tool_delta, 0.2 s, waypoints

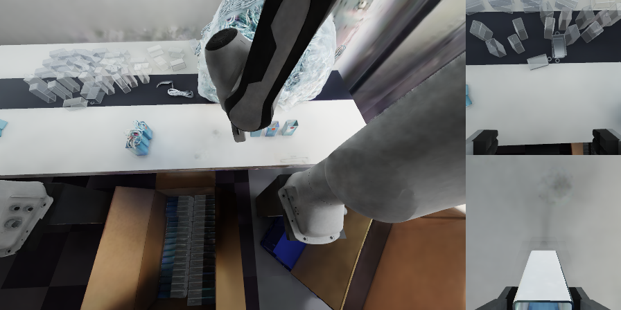R 25 442 322, 18 98 0, -6 1 100, 30. L -705 198 377, 1 100 0, 100 -1 1, 78. Camera 523, 0 91 41, 100 0 0

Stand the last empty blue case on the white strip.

R505503518500499502496
